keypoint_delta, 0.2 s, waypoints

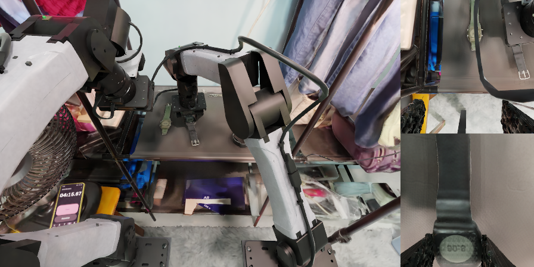R -38 525 494, 0 99 11, 99 -1 13, 37. L -154 343 370, 1 87 49, 100 0 -3, 64. Camera 573, -1 77 63, 100 1 0

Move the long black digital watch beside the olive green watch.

R511466495497499477470500524 L500500500505500500496500500
